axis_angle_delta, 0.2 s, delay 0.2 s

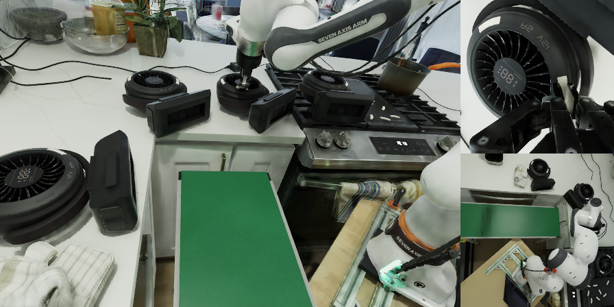R 623 -5 139, 26 -36 -90, -52 73 -44, 11. Camera 180 637 486, 44 -64 -63, -74 -66 15

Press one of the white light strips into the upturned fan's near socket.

position: 0.2 -0.2 -0.2; rotation: -0.69 -0.69 0.22 0.3; gripper: 0.0
